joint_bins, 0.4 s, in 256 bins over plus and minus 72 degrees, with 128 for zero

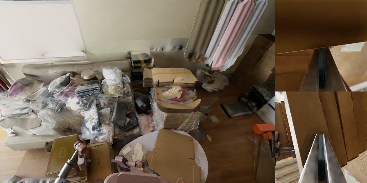R joints 118 -104 -142 -54 60 34 35, 331 245 114, 19 86 -48, -10 -47 -88, 0. L joints -85 -66 101 -124 -36 124 42, 253 464 136, -27 -6 -96, -91 -31 27, 0. Camera -60 5 1428, 70 4 -71, 7 -100 1

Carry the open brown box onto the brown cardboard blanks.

131 130 124 126 129 127 135 0 126 126 127 127 129 131 128 0
